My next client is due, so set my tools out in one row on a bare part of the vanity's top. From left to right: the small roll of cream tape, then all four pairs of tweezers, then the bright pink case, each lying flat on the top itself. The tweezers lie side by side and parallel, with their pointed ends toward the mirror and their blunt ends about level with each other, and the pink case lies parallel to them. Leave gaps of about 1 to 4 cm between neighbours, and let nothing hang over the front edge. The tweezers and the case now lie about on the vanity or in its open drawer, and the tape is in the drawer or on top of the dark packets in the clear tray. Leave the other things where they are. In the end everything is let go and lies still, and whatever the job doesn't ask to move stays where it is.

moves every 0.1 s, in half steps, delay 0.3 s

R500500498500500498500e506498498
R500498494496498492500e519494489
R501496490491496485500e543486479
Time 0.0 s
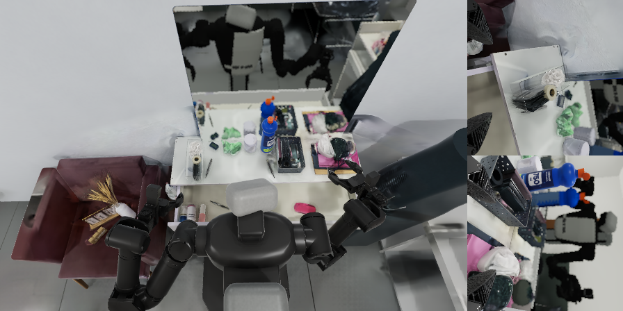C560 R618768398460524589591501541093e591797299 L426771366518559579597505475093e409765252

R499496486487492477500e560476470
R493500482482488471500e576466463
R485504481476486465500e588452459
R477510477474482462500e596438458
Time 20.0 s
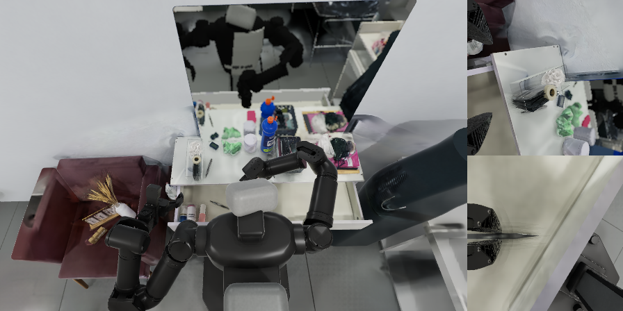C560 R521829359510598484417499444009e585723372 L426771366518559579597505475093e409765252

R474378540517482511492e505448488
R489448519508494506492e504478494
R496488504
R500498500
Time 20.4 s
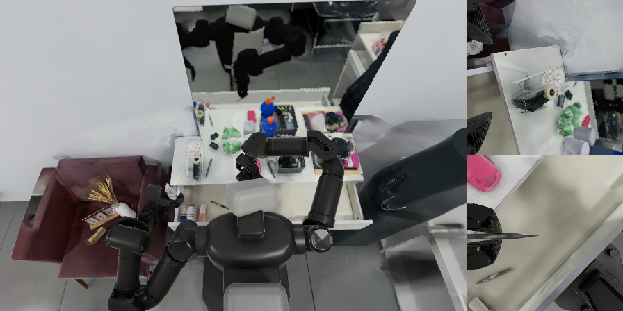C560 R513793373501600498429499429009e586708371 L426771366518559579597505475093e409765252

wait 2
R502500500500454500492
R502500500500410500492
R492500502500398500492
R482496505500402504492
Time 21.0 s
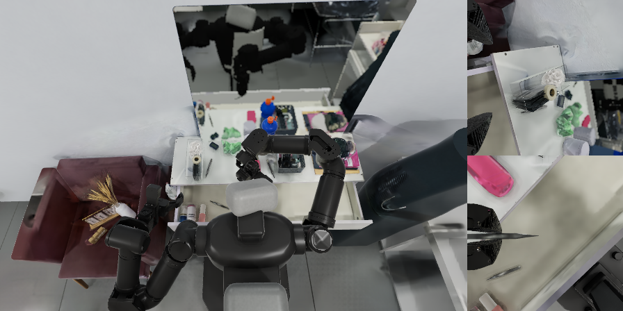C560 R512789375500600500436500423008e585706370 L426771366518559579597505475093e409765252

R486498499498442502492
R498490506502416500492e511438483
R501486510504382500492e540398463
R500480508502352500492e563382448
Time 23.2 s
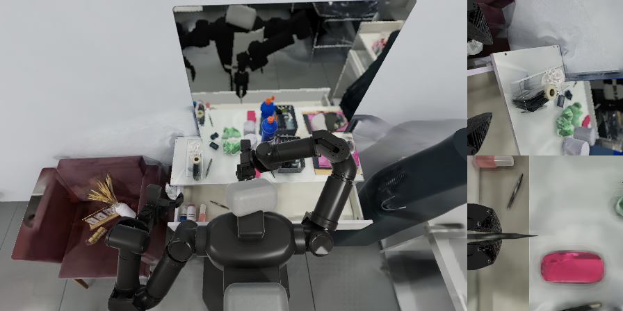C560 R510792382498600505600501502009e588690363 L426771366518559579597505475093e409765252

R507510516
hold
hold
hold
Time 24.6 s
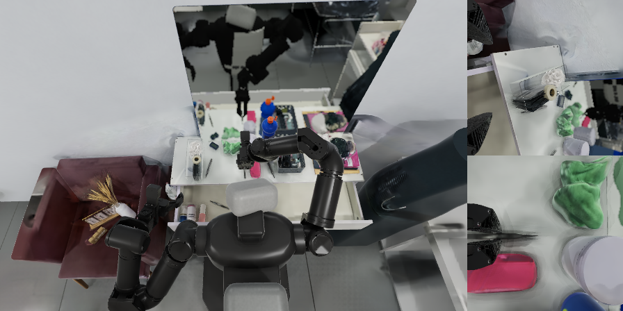C560 R511804407500598521600500502009e578691366 L426771366518559579597505475093e409765252

R502492504
R500488500
R500484500
R498482500500500502511
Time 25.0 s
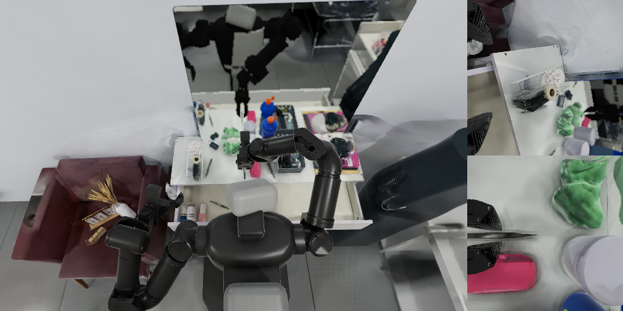C560 R511804407500598521600500502016e576689365 L426771366518559579597505475093e409765252

R498480500500500502511
R500486500500500500508e494484492
R498494500e492488494
hold
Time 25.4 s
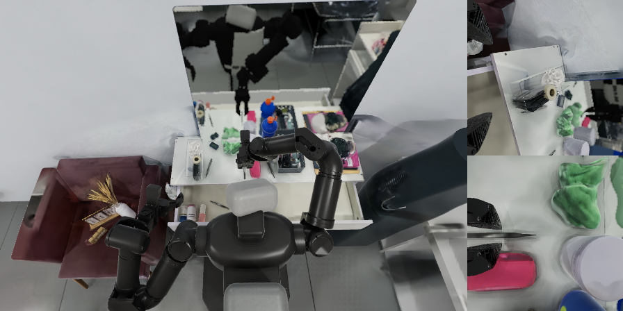C560 R511801407500598521600500502022e576688365 L426771366518559579597505475093e409765252

hold
hold
hold
R506486496498510502500e518500497
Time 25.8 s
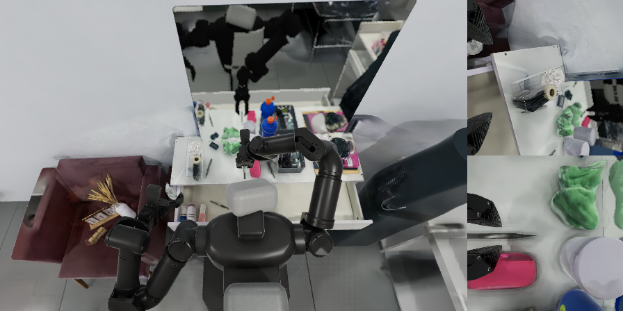C560 R511800407500598521600500502027e577686364 L426771366518559579597505475093e409765252

R521456481493534508500e558500490
R541422455485556511500e601504482
R560406428475562510500e620510471
R561412414470554508500e612514465
R544440433478534505500e576512471
R514474469492512504500e533506486
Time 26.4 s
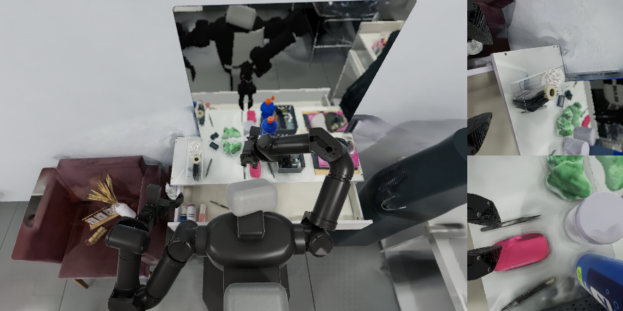C560 R519790401502599512596502472027e588687361 L426771366518559579597505475093e409765252

R502494492
hold
hold
hold
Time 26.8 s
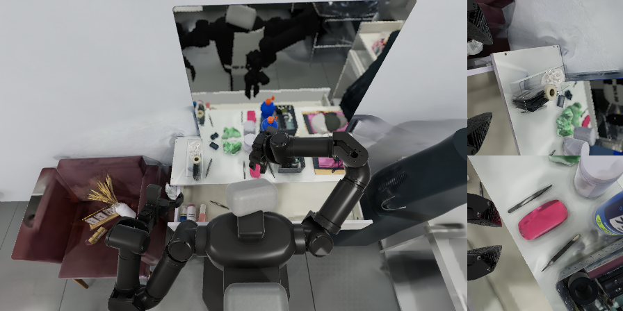C560 R526780391500600500588500452027e602689357 L426771366518559579597505475093e409765252

R500500500500540500492
R500500500500580500492
R498498494500590498494
R496498494500590498500
R492498496500588500500
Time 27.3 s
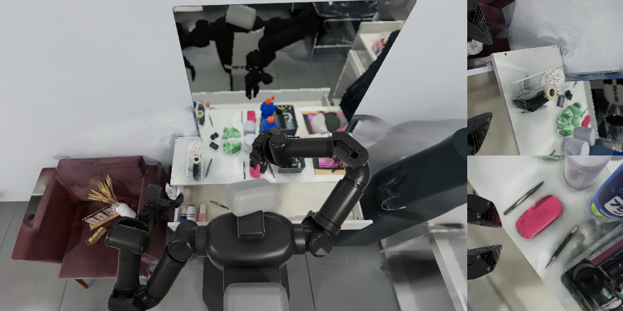C560 R527780391500600500575500434023e600688357 L426771366518559579597505475093e409765252

R490498497500588502500
R488498495500590502500
R484498493496590504500e446466495
R492496498498606502500e441406460
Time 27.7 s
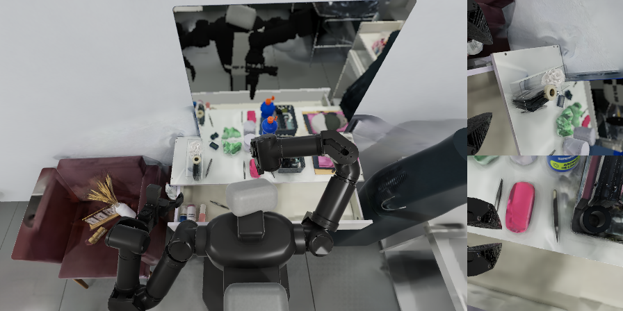C560 R528780391501600501515501401020e591688361 L426771366518559579597505475093e409765252

R503490510502628498500e438380438
R507484524506646496500e439378426
R514482537508662494500e445386421
R523480549509632491500e460414436
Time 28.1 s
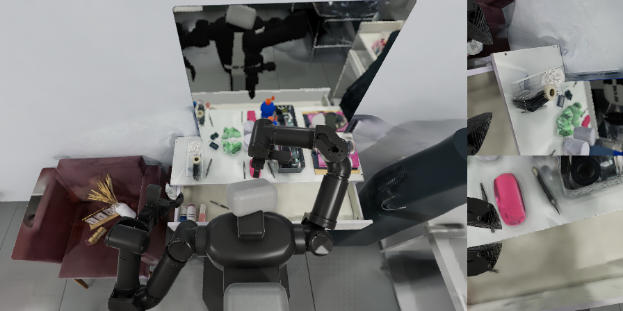C560 R525782386499600496473496404020e584687363 L426771366518559579597505475093e409765252

R531480552509598489500e473442454
R533484542507556492500e486468473
R521496519504514496500
hold
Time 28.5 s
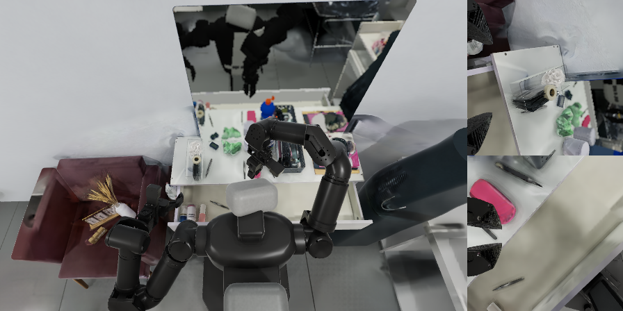C560 R523781386497600497423496436020e577675355 L426771366518559579597505475093e409765252

hold
hold
R503510516502504500500e501512512
R514536561504514498500e510546539
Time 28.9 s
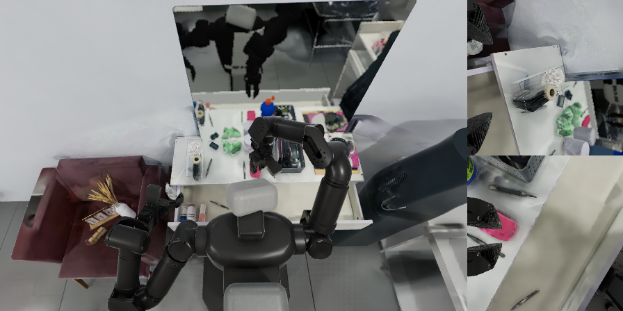C560 R526780390500600500414499449020e576673353 L426771366518559579597505475093e409765252

R536570604504526496500e520588567
R561598614504534494500e529614574
R576606594501534490500e528614560
R559580554498524492500e518584539
R523538519498510498500e507538516
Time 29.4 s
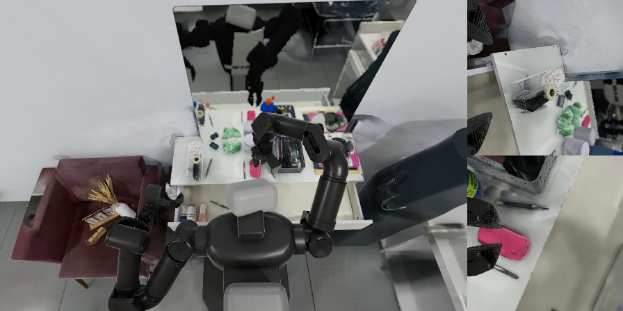C560 R532789405503600503408504460020e578682360 L426771366518559579597505475093e409765252

R502508504
hold
hold
hold
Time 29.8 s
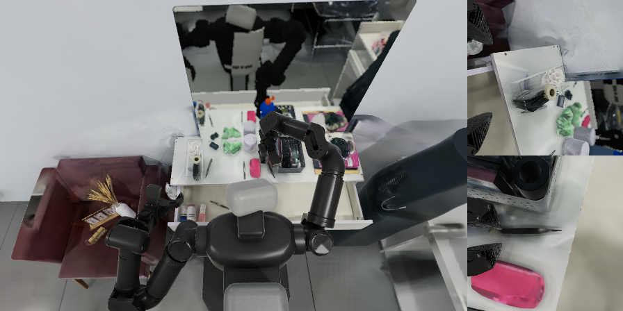C560 R542802415508600502404509473020e582696368 L426771366518559579597505475093e409765252

hold
R502500502
R506500502
R510500501
R510502499
R506502500e514514503
R502504500e512518505
R498508498
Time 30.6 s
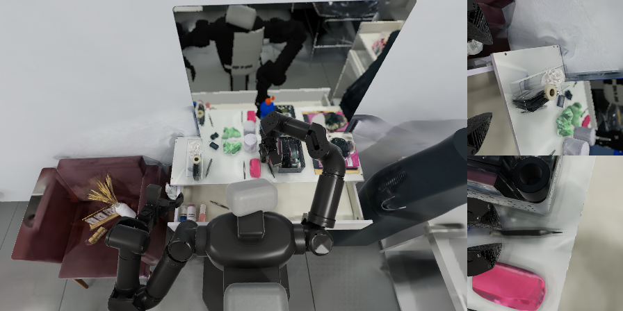C560 R543802415508600503404508473020e583696367 L426771366518559579597505475093e409765252

R500510498
R502510500
R500508498
R500508500
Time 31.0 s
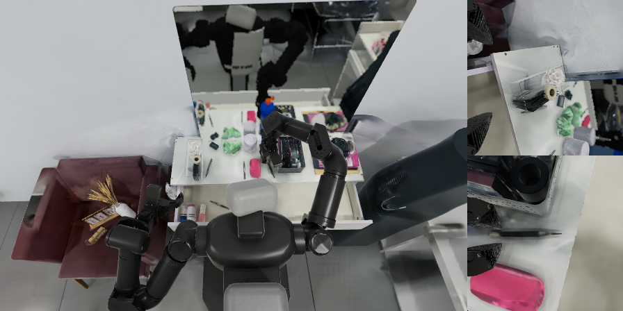C560 R543802415508600503404508473020e585698368 L426771366518559579597505475093e409765252

R500510500e506518506
R500508500e508520506
R498504498498502500480
R500502500498500500480
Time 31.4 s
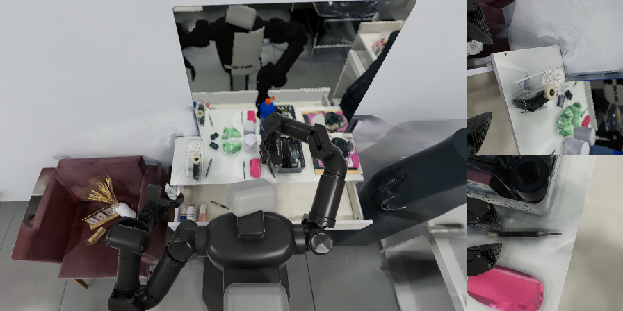C560 R543804415508600503404509472020e585699368 L426771366518559579597505475093e409765252

R502502500500500500487
R500502500500500500492
R500502498500500500492
R500502498500500500492
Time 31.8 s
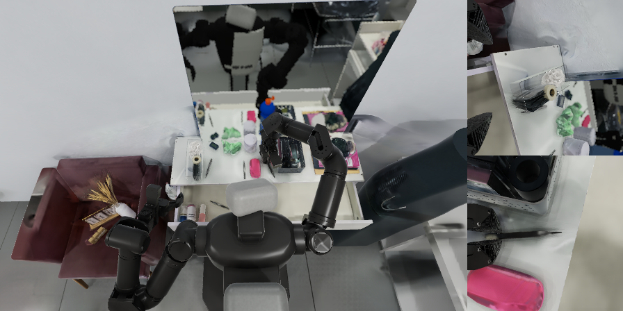C560 R543804415508600502404508473008e586701369 L426771366518559579597505475093e409765252

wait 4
R483484489500496502492e496486496
R443440459498484508492e487450483
R409394421499470512492e478410465
R407378395499464510492e475388447
R433394390498468504492e476398443
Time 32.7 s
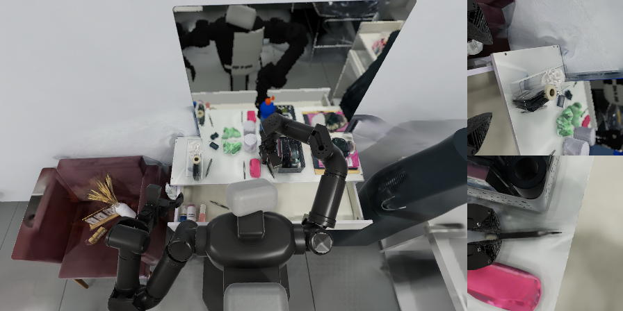C560 R540802413506600502405506470008e586698367 L426771366518559579597505475093e409765252

R465432422500478500492e483432455
R490470467500490500492e495468478
R500492496
hold
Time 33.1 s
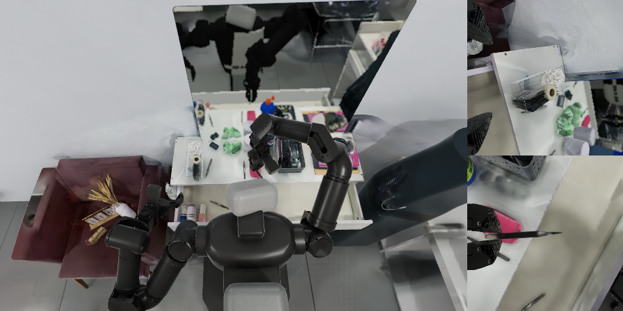C560 R525782392500600499413500451008e582681359 L426771366518559579597505475093e409765252

R500498504
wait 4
R500498500502460500492
R500500500502420500492
R488498499498410504492
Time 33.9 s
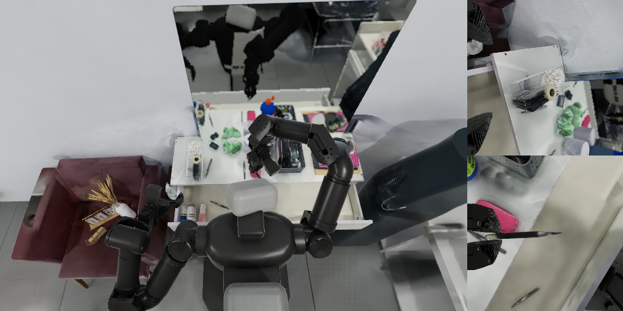C560 R524780390500600499414499448008e581679358 L426771366518559579597505475093e409765252

R482498497496408504492
R478498495496408506492
R482496495498400506492e534508496
R494492498500382502492
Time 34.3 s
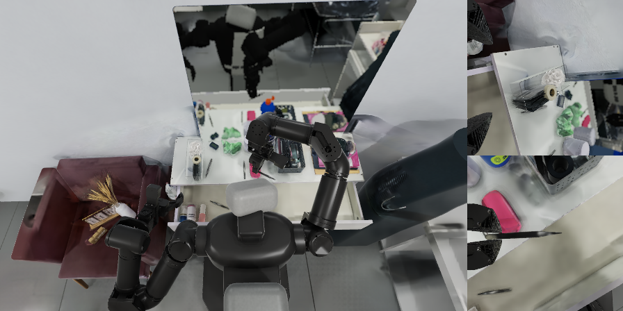C560 R526780391503600501453502412008e582688364 L426771366518559579597505475093e409765252

R498486498502362500492e565446454
R505482488502342494492e571440446
R526484472501328486492e575450445
R548492461503326476492e573470453
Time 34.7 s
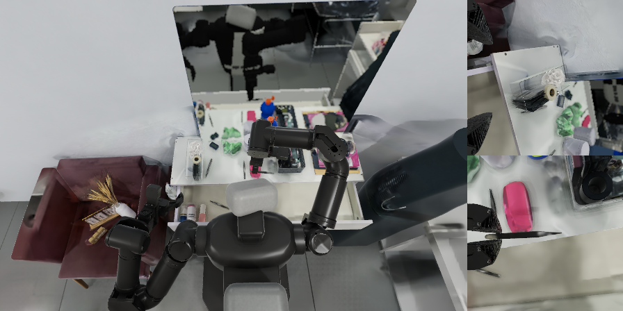C560 R522782393496600501491500400008e586692365 L426771366518559579597505475093e409765252

R562502460504336474492e562490468
R561506474503390478492e543500479
R549508485501440484492e523502489
R520504499502488494492
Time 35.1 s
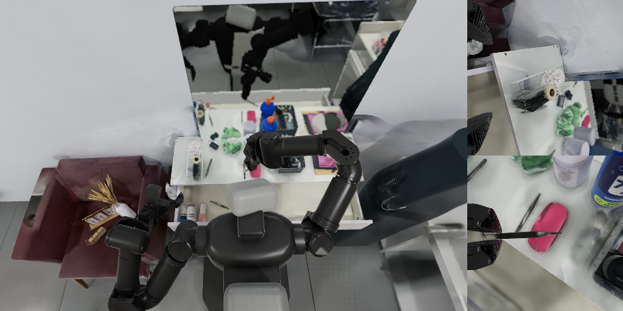C560 R517779393492600501563506423008e594687359 L426771366518559579597505475093e409765252

hold
hold
hold
hold
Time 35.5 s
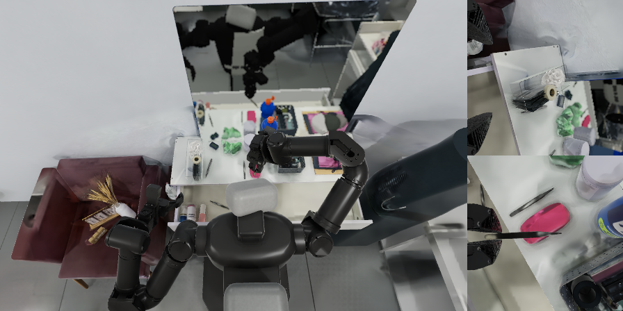C560 R524780391501600500587500451008e598687357 L426771366518559579597505475093e409765252

R492506504500496502492e496502504
R473520520502486504492e481506513
R452540535504474506492e457512525
R438560538504464508492e442518534
R436572530502458508492e432524536
R443578518500456504492e430528534
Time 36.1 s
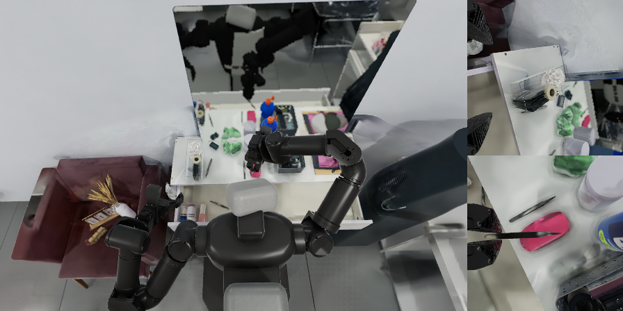C560 R520782393498600502591503459008e595687359 L426771366518559579597505475093e409765252

R456574507498460502492e434528528
R470562498496468502492e447524519
R486538499498480500492e467516512
R496516500500492498492e486508505
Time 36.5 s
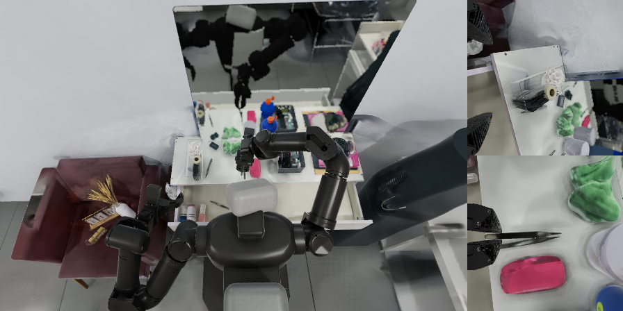C560 R506796398492600502599508489008e583691365 L426771366518559579597505475093e409765252

R500504500
hold
hold
hold
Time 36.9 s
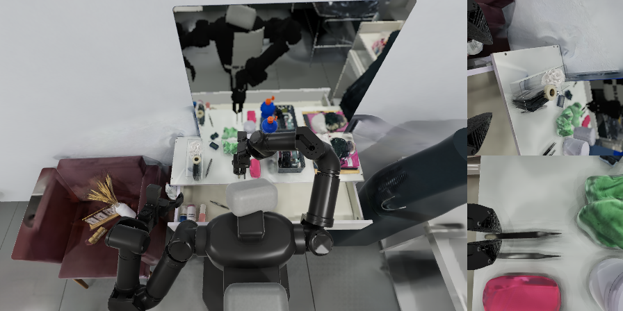C560 R503802398492600500600508502008e576694368 L426771366518559579597505475093e409765252

R500504498
R500508498
R500510496
R500506498500500500514
R500502498498500500509
R500498500500500500507
R500496500
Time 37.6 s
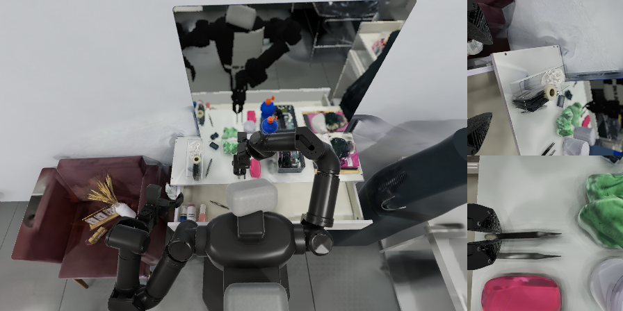C560 R503804398492600500600508502009e576695368 L426771366518559579597505475093e409765252

R500490498e510504499
R500484500e512502499
R498484500
R498484498
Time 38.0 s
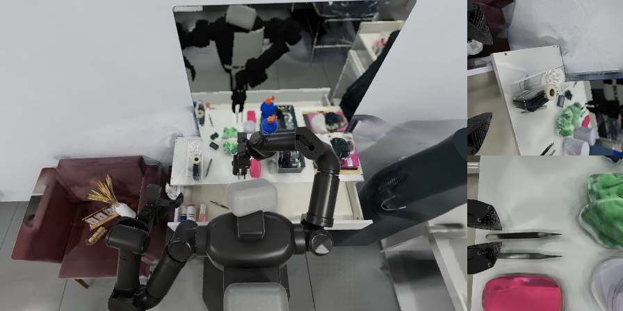C560 R504803397492600500600508502016e576695368 L426771366518559579597505475093e409765252

R500488500
R500494500
hold
hold
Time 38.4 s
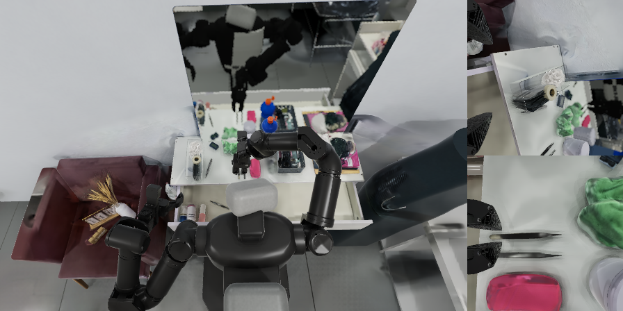C560 R503801397492600500600508502016e578694368 L426771366518559579597505475093e409765252

hold
R506494498e508500500
R524484493496498500500e524498497
R549468487492492498500e545496489
R573454484492490498500e567494482
R591442480492486498500e584494473
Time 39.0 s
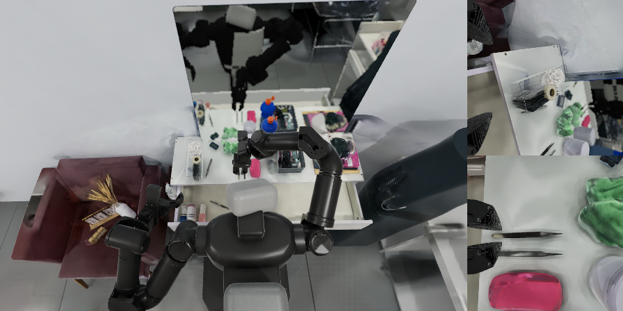C560 R505799397492600499600508503016e580694367 L426771366518559579597505475093e409765252

R609436475494482498500e594498464
R619434475496480498500e601502456
R625434472498478498500e601508448
R627440474504476500500e599514440
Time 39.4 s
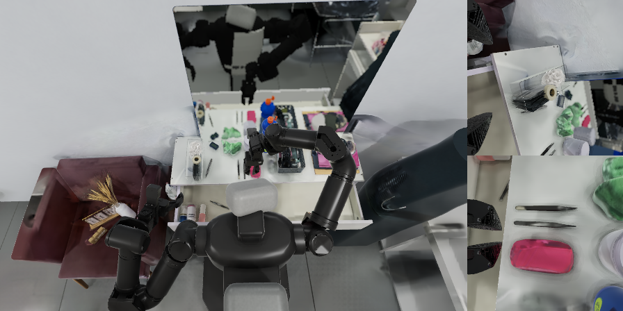C560 R522790392495600492599506512016e594693363 L426771366518559579597505475093e409765252

R625448476508478500500e594518434
R617456477510478499500e582522435
R603466482512480499500e568524440
R585474487512484499500e553522449
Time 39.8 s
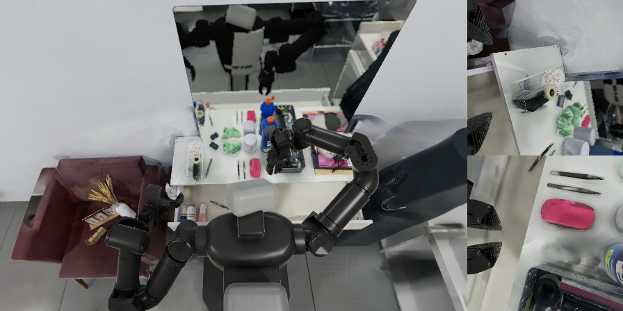C560 R548777385498600491596504529016e614695352 L426771366518559579597505475093e409765252

R562482490508488500500e538518460
R536490496506494500500e521512477
R512496499e509506489
hold
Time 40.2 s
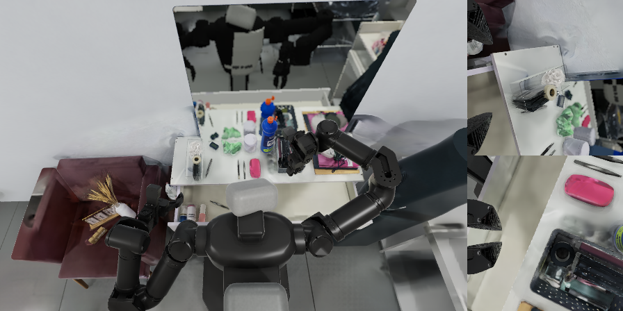C560 R569771382500600498590500543016e627700341 L426771366518559579597505475093e409765252

hold
hold
hold
Le496498502
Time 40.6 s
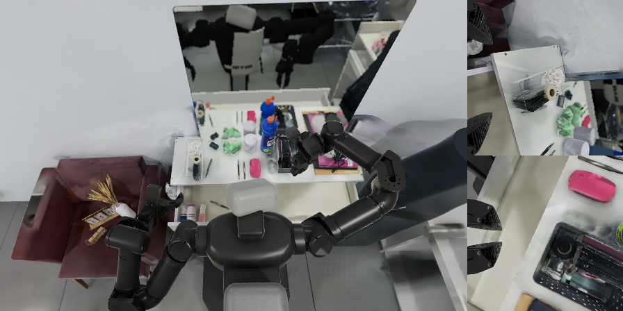C560 R572770381500600501590499544016e629701338 L426771366518559579597505475093e408764252

L502502502496504502500e486490505
L504504504494506504500e469476512
L508508504490510507500e457464519
L512510505487514509500e446454529
L514512507485516511500e436442542
L518516507481518513500e433434552
L524520505479520513500e432426566
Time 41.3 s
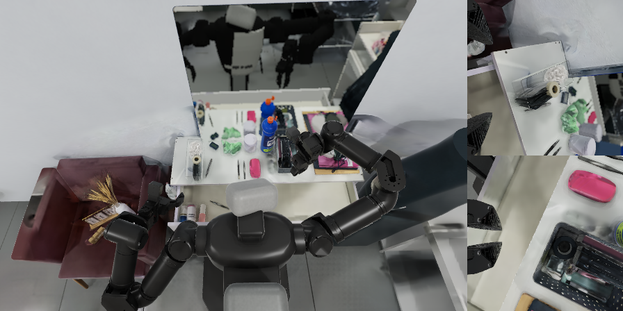C560 R572770381500600500590499544016e629701338 L427772367519563575595507470093e402759255

L528524504477524515500e437422580
L532528504473526518500e442418596
L538530502471526518500e449416609
L542534499471528518500e463422618
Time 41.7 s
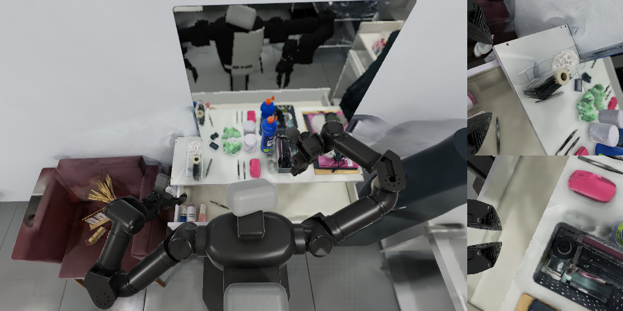C560 R572770381500600500590499544016e629701338 L431775368522574564589511457093e389746267

L544536495471528520500e478432626
L546538493471528520500e492438633
L549540489473530520500e506448634
L549540485473530520500e520458633
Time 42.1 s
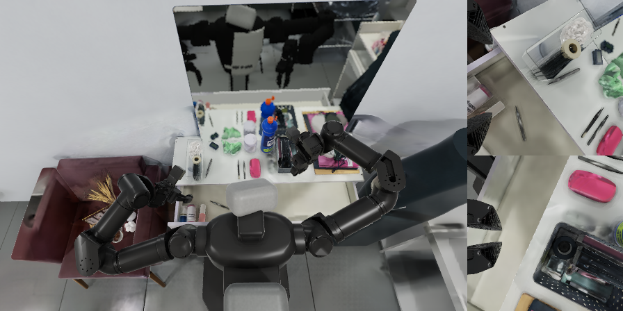C560 R572770381500600500590499544016e629701338 L439781368521587544578512439093e380730288

L551538483473530520500e532468632
L551536483477528519500e542478626
L549536481479526517500e549486611
L545534477481524515500e552494597
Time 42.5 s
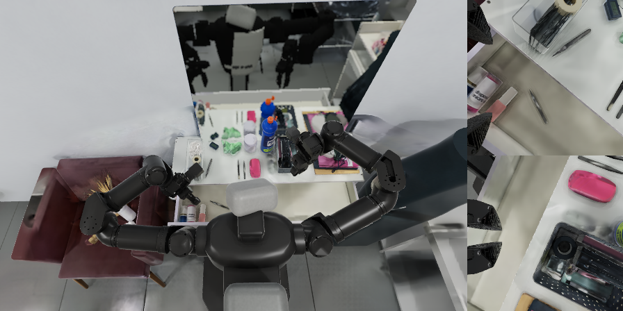C560 R572770381500600500590499544016e629701338 L449788366515596523563509422093e382720315

L541530479485522513500e551500585
L535524480487520511500e548504571
L529520484489516509500e543506555
L521516489492512506500e535506542
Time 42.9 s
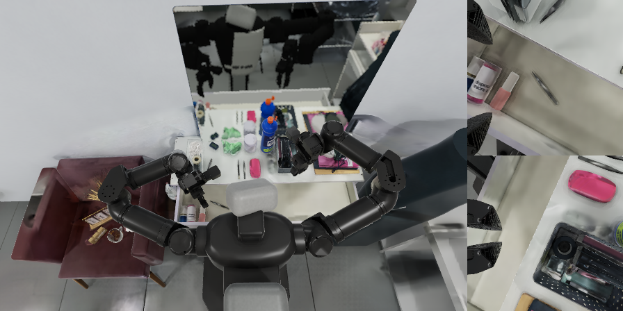C560 R572770381500600500590499544016e629701338 L458794363506599508547504412093e391717336

L511510491494508504500e522504525
L504504496e509500511
hold
hold
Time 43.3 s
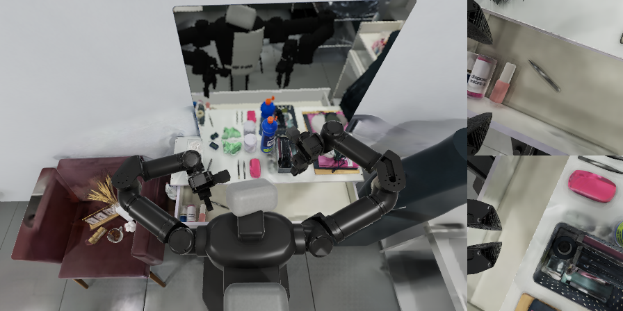C560 R572770381500600500590499544016e629701338 L463798360501600501538500407093e399718347

hold
hold
L500500500502528500460
L500500500502558500460
L508496498500570500460
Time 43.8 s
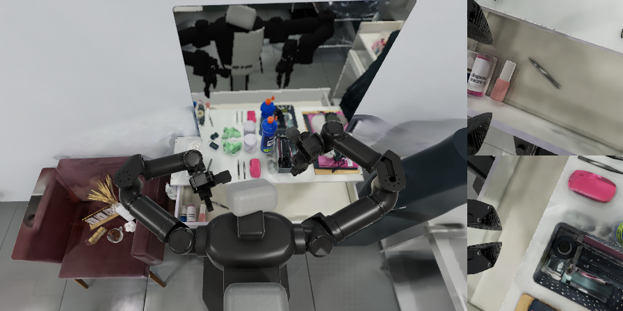C560 R572770381500600500590499544016e629701338 L464798359501600500537499407093e400718348

L502492504502582500460e486448475
L498488502502568502473e484464475
L500482500500552502483e485474479
L500480496500538502493e489482485
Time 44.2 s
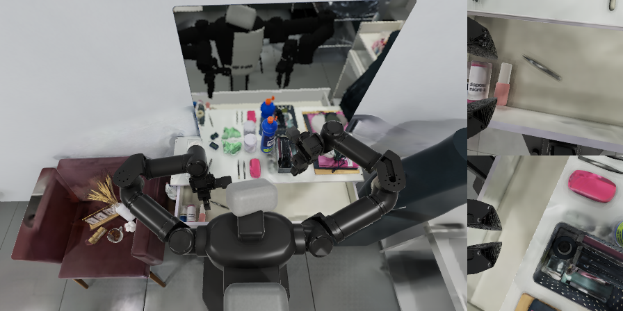C560 R572770381500600500590499544016e629701338 L464800359501600500513499401050e401715348

L500486494500522502500
L498496492500506502500
hold
hold
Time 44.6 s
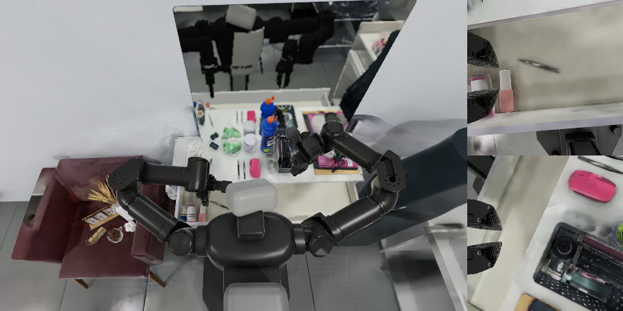C560 R572770381500600500590499544016e629701338 L464798360501600500488500401029e399711346

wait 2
L508508504500502498500e502502504
L523532515500506498500e513508517
L538564524498510498500e528516534
L544594527496514498500e539526544
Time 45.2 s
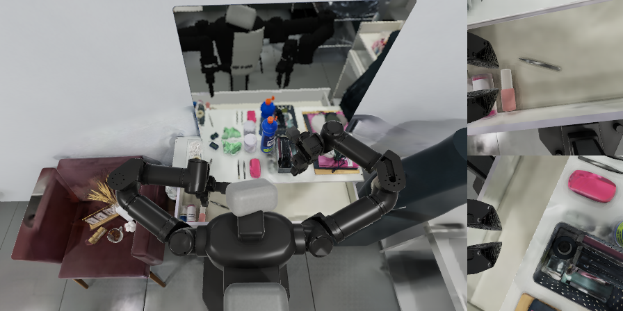C560 R572770381500600500590499544016e629701338 L464798360500600500487500401028e400711347

L538614524496520500500e545532545
L525624513496524504500e547534543
L510618499496524506500e546532537
L502598492496522506500e538526528
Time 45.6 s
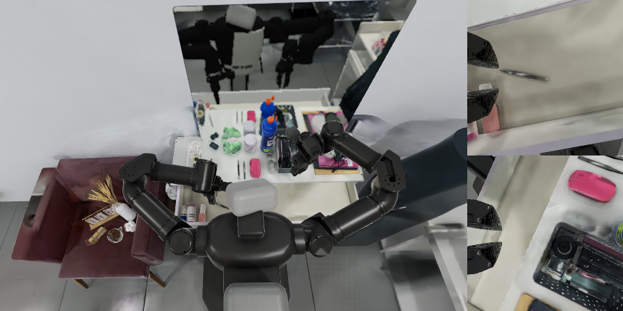C560 R572770381500600500590499544016e629701338 L473812367503600502478502403028e406715353

L496562492498514504500e523518517
L496528492498506502500e508508506
L498508498
hold
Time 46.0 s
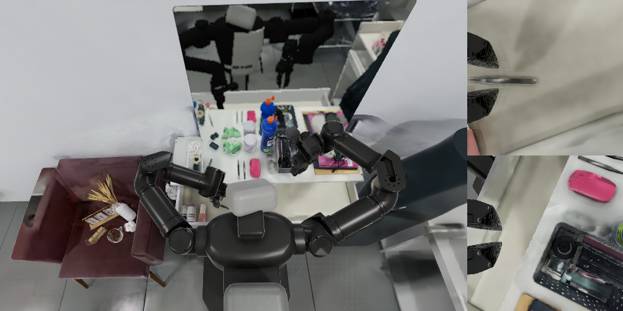C560 R572770381500600500590499544016e629701338 L476832369501600501462501407028e414720360

hold
hold
L500504498
L498508500
